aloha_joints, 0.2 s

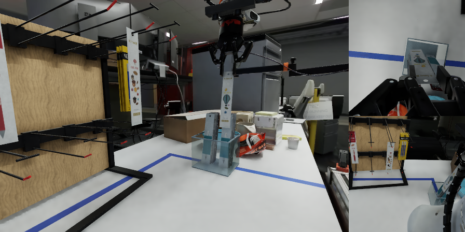R joints -28 -20 -5 -137 9 109 49, 360 -184 327, -1 22 -97, 100 8 1, 33. Camera 191 398 267, 54 -83 -13, -84 -54 -2
[-0.483, -0.357, -0.089, -2.384, 0.160, 1.900, 0.855, 0.38]

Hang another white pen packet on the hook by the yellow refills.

[-0.440, -0.446, -0.054, -2.401, 0.092, 1.833, 0.739, 0.00]
